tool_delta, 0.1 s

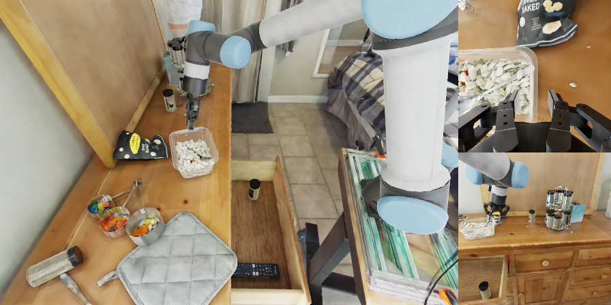R -133 445 619, -19 94 -27, -28 21 94, 38. Camera 539, 0 69 73, 100 0 0

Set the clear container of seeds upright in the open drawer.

R498499538500500501500
